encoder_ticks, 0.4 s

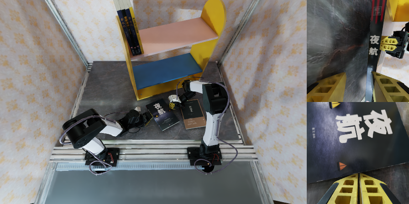R joints 9 123 75 -54 -47 -105, 311 -129 12, -25 70 -66, 94 33 -1, 0. L joints -45 93 18 43 8 -84, 219 20 31, 44 -72 -54, 28 -46 84, 36. Camera -112 1 854, 48 0 -87, -1 -100 0
2150,3443,2903,1437,1511,850,0,1534,3109,2257,2533,2143,1088,36

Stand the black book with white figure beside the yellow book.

2173,3451,2877,1416,1484,862,0,1530,3101,2285,2671,2149,1076,59
